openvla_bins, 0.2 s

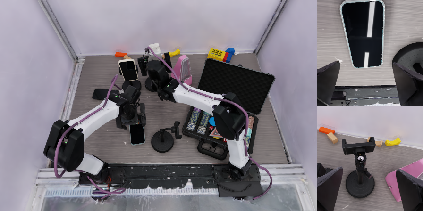R -16 -203 937, -11 -77 63, 98 -18 -5, 86. L -118 95 965, 11 28 95, 99 -15 -7, 85. Camera 965, -3 -50 -87

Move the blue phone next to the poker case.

128 128 128 128 128 128 255 128 132 135 121 125 129 255
